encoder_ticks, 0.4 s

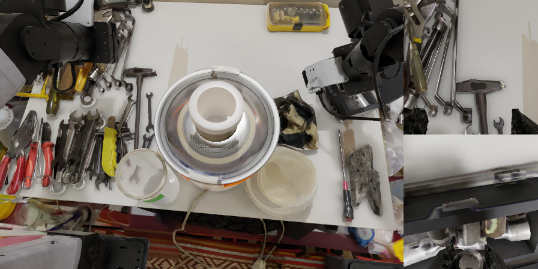R joints 19 117 91 -53 14 -88, 421 -208 70, 26 -18 -95, 94 29 20, 22. L joints 0 86 71 -36 0 0, 406 309 186, 62 -1 -78, 0 -100 0, 56. Camera 86 67 600, 32 7 -94, 9 -100 -4
2267,3374,3086,1442,2211,1041,22,2046,3026,2856,1635,2047,2043,56

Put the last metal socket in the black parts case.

2255,3330,3062,1358,2242,991,15,2046,3026,2856,1635,2047,2043,56
